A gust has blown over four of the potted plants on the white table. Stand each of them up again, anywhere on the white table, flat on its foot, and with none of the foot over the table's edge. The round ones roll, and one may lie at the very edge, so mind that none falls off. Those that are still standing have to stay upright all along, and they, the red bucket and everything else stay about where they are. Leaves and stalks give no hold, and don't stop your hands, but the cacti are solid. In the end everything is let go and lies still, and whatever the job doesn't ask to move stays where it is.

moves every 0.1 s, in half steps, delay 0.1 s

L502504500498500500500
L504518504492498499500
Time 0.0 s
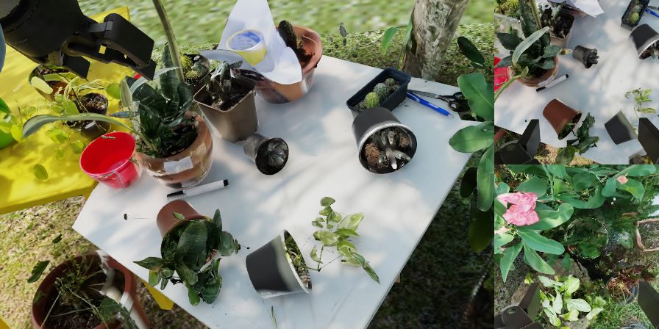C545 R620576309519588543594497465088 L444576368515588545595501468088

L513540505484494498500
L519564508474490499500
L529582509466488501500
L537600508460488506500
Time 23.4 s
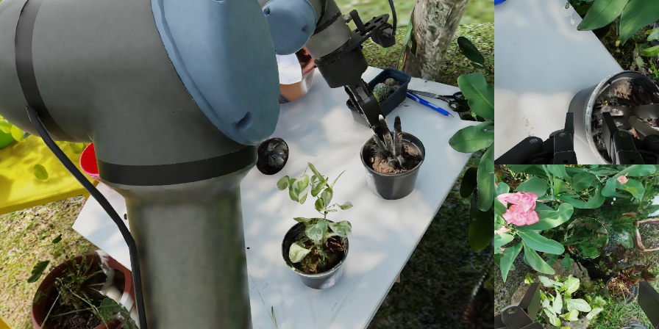C545 R620576309519588543594497465088 L523658409536588470513463408028

L489464511
L489466511
L491472509
L494482505
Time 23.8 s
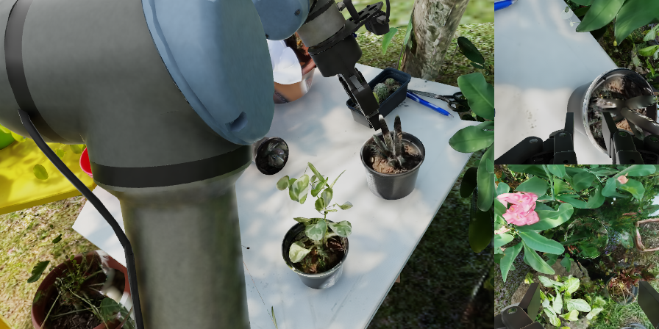C545 R620576309519588543594497465088 L521653410536588469513463408028

L496492502
L498496500
L498498500
hold
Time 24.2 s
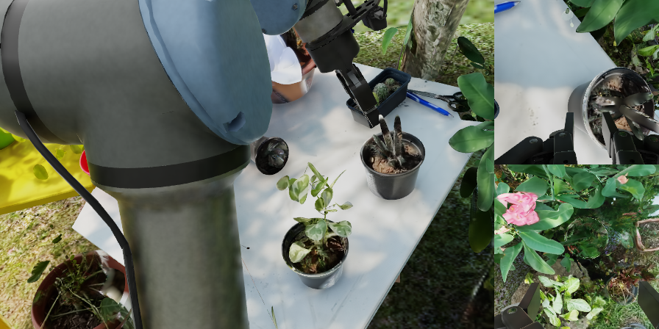C545 R620576309519588543594497465088 L520651411536588470513463408028

hold
L494496501502500502500
L476496498506498503500
L447494495515496509500
L417492490523494512500
L392488485530492517500
L371488475534490521500
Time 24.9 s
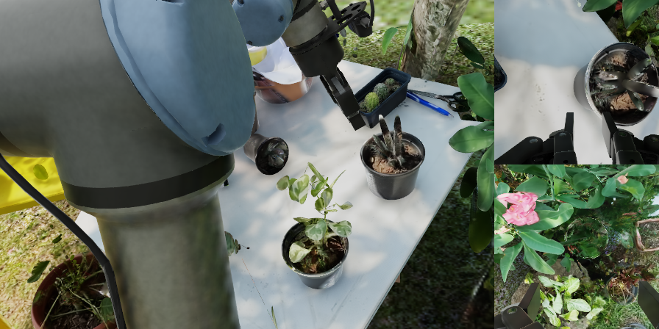C545 R620576309519588543594497465088 L510650410531593480517473405028

L356486464537486525500
L345486453541484528500
L339486441541480530500
L338488430543478532500
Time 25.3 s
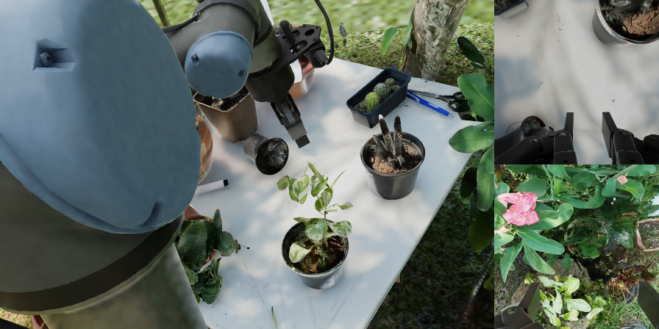C545 R620576309519588543594497465088 L484648403517598504527500404028

L343488417541476532500
L352490408539476532500
L366492405535476531500
L380496405533476527500
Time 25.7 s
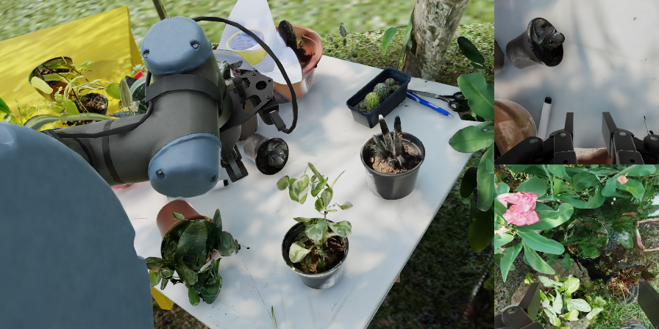C545 R620576309519588543594497465088 L456646388495595530538530412028

L399498410528476523500
L420500419524480520500
L444500437518484516500
L466500461511490509500
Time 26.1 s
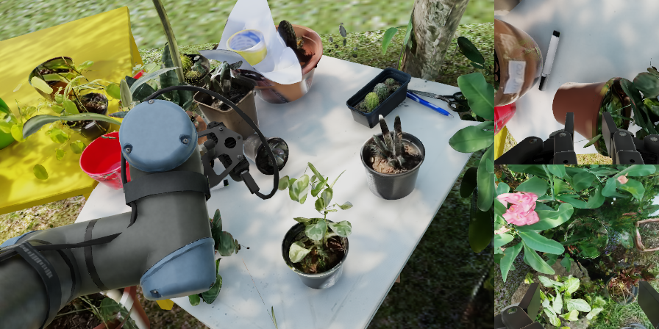C545 R620576309519588543594497465088 L438646372476587544543550425028

L484500483504496504500
L496500496
hold
hold
